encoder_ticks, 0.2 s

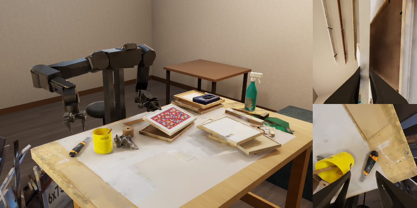R joints -21 85 29 -98 -100 -43 68, 336 -534 147, 15 4 -99, -56 -82 -12, 60. L joints -16 -5 -34 127 -84 -31 -33, 318 53 93, 97 -8 -22, -23 -4 -97, 19. Camera 1662 -1186 806, -70 63 -34, 67 74 0
1810,3012,2379,929,906,1555,2820,60,1871,1989,1661,3495,1089,1697,1676,19

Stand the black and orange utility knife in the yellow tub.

1810,2980,2391,979,920,1487,2841,62,1871,1989,1661,3495,1089,1697,1676,0
